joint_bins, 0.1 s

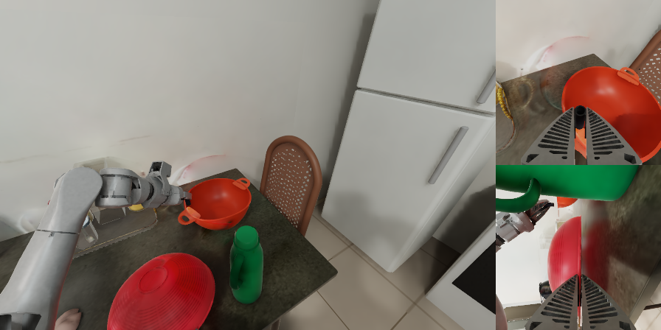R joints -104 -1 -14 -115 59 -32 22, 234 147 69, 61 77 -19, -12 -15 -98, 3. L joints 38 28 -7 -114 -69 79 31, 632 260 165, 69 -18 -70, -10 -98 15, 18. Base. Camera 48 24 679, 85 0 -53, 0 -100 0

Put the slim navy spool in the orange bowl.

128 128 128 128 128 128 128 0 111 126 142 148 117 129 142 25 128 128 128
